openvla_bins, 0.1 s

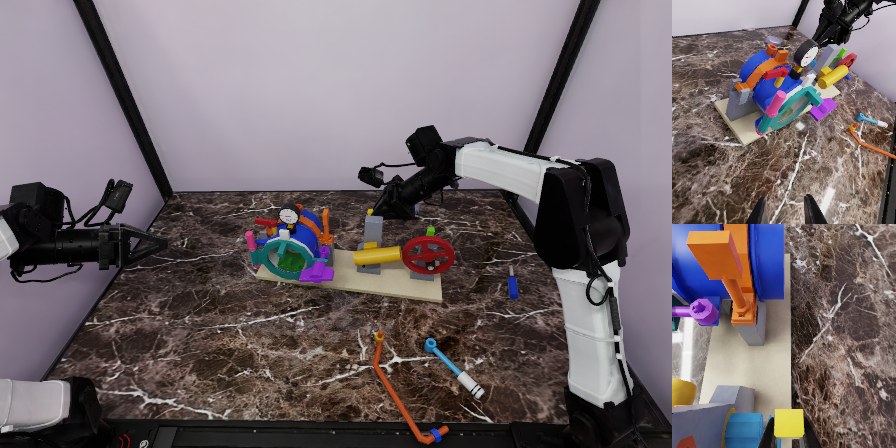R 93 -23 776, -70 46 55, 17 -64 75, 13. L -330 36 612, 84 0 55, 54 15 -83, 24. Camera 634, -2 -76 -65

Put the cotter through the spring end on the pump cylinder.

128 129 129 127 129 127 0 128 128 128 128 128 128 64
